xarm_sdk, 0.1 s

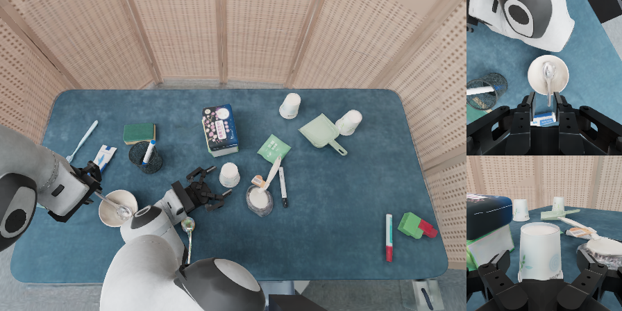R 454 16 54, 58 -80 -14, -81 -58 1, 85. L 356 328 245, 1 0 -100, -83 56 -1, 24. Camera 230 -18 856, 36 0 -93, 2 -100 1
right.set_servo_cartesian([453.6, 16.1, 53.7, 177.1, -81.7, -51.4])
right.set_gripper_position(849)
left.set_servo_cartesian([355.8, 327.8, 245.5, -179.7, 0.2, -124.0])
left.set_gripper_position(238)

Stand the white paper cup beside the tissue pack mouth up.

right.set_servo_cartesian([481.3, -12.9, 39.1, 179.9, -80.9, -53.5])
right.set_gripper_position(850)
left.set_servo_cartesian([355.6, 327.8, 245.4, -179.7, 0.2, -124.0])
